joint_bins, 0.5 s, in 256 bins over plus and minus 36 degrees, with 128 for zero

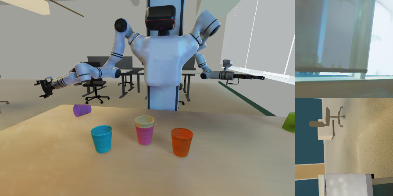R joints 5 119 -70 -83 -57 81 174, 174 -668 169, -13 -94 -31, 4 30 -95, 63. L joints 78 -107 105 69 -35 74 -29, -53 553 232, 62 78 2, 77 -62 14, 63. Camera 835 38 341, -95 -15 -28, -15 99 0

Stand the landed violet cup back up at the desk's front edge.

141 136 142 126 141 131 130 255 128 128 128 128 128 128 128 255
